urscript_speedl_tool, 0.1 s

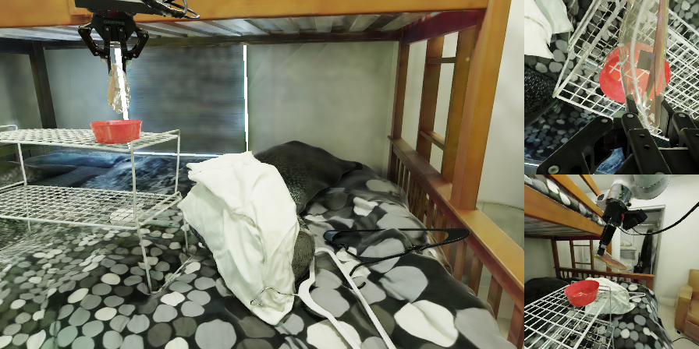R -314 5 806, -18 93 32, -94 -6 -35, 25. Camera 515, 0 29 96, 100 1 0

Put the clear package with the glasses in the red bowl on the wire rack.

speedl(in_tool([-0.077, 0.023, 0.039, 0.00, -0.01, 0.03]), a=5)
rq_move(253)
